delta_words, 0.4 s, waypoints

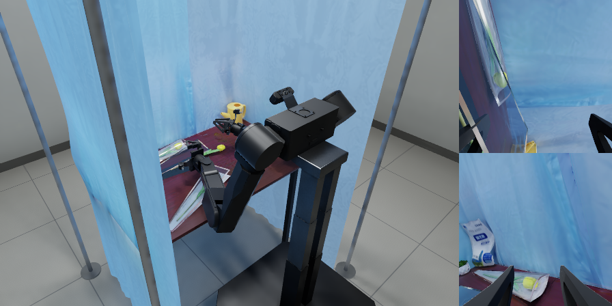R -70 882 1586, -94 -25 25, 18 27 95, 46. L -202 931 1384, -59 -3 81, 2 -100 -2, 99. Camera 1045, 0 56 83, 100 0 0

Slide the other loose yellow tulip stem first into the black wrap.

R right 26 down 82 near 33 tipaway 11 ccw 17 tipright 24 open 1 L right 0
